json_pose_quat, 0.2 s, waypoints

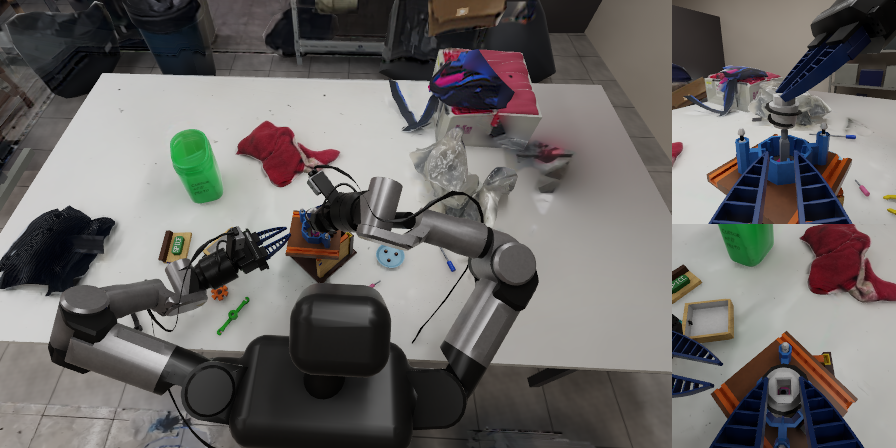R 435 53 246, 49 53 -69, 72 -69 -1, 26. L 393 133 200, 54 -84 9, -84 -54 5, 21. Camera -130 -32 1051, 55 3 -83, 5 -100 0
{"right": {"position": [0.435, 0.053, 0.246], "rotation": [0.158, -0.847, -0.360, -0.359], "gripper": 0.026}, "left": {"position": [0.393, 0.133, 0.200], "rotation": [0.369, 0.599, -0.309, 0.640], "gripper": 0.021}}

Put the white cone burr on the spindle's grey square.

{"right": {"position": [0.435, 0.053, 0.241], "rotation": [0.157, -0.847, -0.360, -0.359], "gripper": 0.000}, "left": {"position": [0.394, 0.133, 0.200], "rotation": [0.369, 0.600, -0.308, 0.639]}}
